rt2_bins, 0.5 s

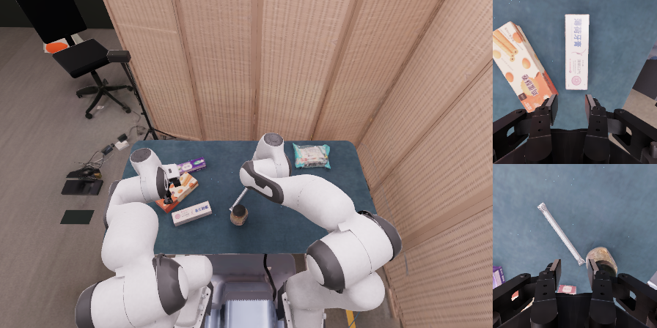R 438 -6 249, 7 16 -98, -89 -44 -13, 33. L 334 365 236, 4 -5 -100, -90 -43 -1, 34. Camera -160 18 1243, 57 1 -82, 6 -100 2

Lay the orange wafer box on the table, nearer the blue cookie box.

0 176 228 103 143 113 184 153 133 173 98 119 123 185 152
